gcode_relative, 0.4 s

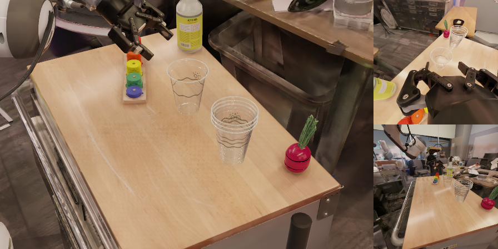R 699 46 146, 4 -82 -56, -100 -2 -3, 87. Camera -230 -506 819, 68 36 -64, 47 -89 0

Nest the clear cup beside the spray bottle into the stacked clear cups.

G91 G1 X0.1 Y-6.7 Z-10.0 A0.0 B0.2 C0.0 S86.6
